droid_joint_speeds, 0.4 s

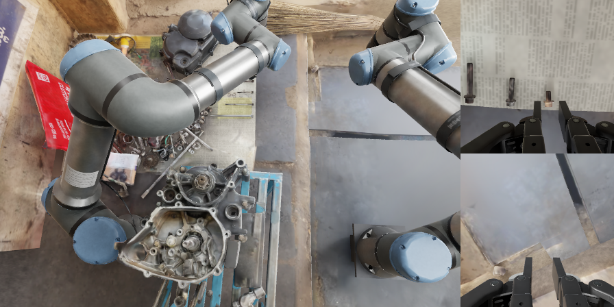R joints -70 -105 -106 -60 90 -224, 559 -335 122, 0 0 -100, -89 45 0, 22. L joints 50 -45 71 -115 -90 -136, 668 22 42, 0 0 -100, 100 10 0, 19. Camera 44 44 989, 25 4 -97, 5 -100 -3

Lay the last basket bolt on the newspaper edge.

[0.00, 0.00, 0.00, 0.00, 0.00, 0.00, 0.75, -0.08, -0.64, 0.20, 0.43, 0.00, -0.08, 0.78]
